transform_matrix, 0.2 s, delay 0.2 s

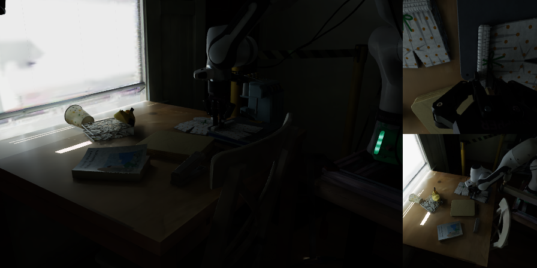R 477 310 69, 0 -1 -100, -98 -18 0, 25. Camera -438 1104 449, 75 -58 -33, -62 -79 0
matrix: 0.175 -0.985 -0.003 0.477 -0.984 -0.175 -0.007 0.310 0.006 0.004 -1.000 0.069; gripper: 0.025

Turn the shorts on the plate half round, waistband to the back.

matrix: 0.175 -0.985 -0.003 0.484 -0.985 -0.175 -0.007 0.299 0.006 0.004 -1.000 0.073; gripper: 0.000
